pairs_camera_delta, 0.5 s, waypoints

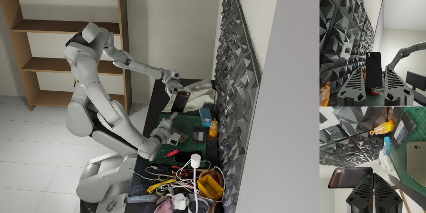R 93 42 1860, 44 -53 73, -25 70 66, 0. L 109 -55 1856, 16 41 -90, -96 -14 -23, 85. Camera 1244, 0 -83 -56

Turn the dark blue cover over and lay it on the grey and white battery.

R: position x=+1 y=-1 z=+0 rotation rx=+0.3 ry=+0.0 rz=+0.2 grip=-1 | L: position x=+5 y=+16 z=-32 rotation rx=+0.0 ry=-0.5 rz=-1.0 grip=+1
